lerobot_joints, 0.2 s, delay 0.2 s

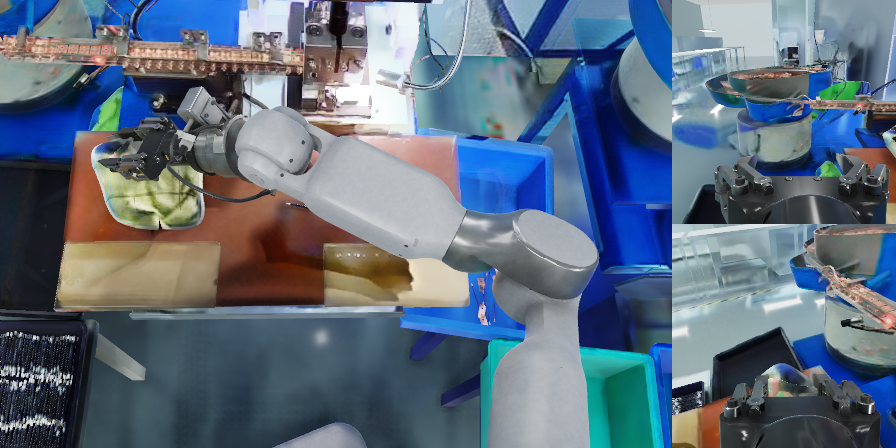R joints -2 54 -37 82 62 -27 -14, 667 37 75, 51 73 -46, 79 -61 -7, 44. L joints 76 -45 -49 -122 -49 34 8, 534 307 158, 92 -29 -26, -31 -95 -1, 88. Camera 146 -63 866, 34 -20 -92, -37 -93 7
{"right_j1.pos": -1.5, "right_j2.pos": 53.6, "right_j3.pos": -37.4, "right_j4.pos": 81.6, "right_j5.pos": 62.3, "right_j6.pos": -26.8, "right_j7.pos": -13.7, "right_grip.pos": 51, "left_j1.pos": 75.6, "left_j2.pos": -45.0, "left_j3.pos": -48.5, "left_j4.pos": -121.8, "left_j5.pos": -49.0, "left_j6.pos": 33.8, "left_j7.pos": 7.9, "left_grip.pos": 100}

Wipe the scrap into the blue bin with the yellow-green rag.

{"right_j1.pos": -7.1, "right_j2.pos": 49.1, "right_j3.pos": -34.2, "right_j4.pos": 85.4, "right_j5.pos": 69.6, "right_j6.pos": -19.3, "right_j7.pos": -4.8, "right_grip.pos": 43, "left_j1.pos": 75.6, "left_j2.pos": -45.0, "left_j3.pos": -48.5, "left_j4.pos": -121.8, "left_j5.pos": -49.0, "left_j6.pos": 33.8, "left_j7.pos": 7.9, "left_grip.pos": 100}
